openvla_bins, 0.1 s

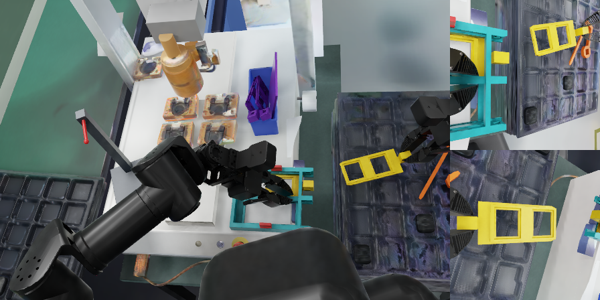R 412 10 997, -32 50 80, -19 -86 46, 16. L 133 103 992, 76 37 53, -12 89 -45, 11. Camera 967, -18 -47 -86

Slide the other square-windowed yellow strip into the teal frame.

121 144 117 128 134 137 0 128 128 128 128 128 128 0
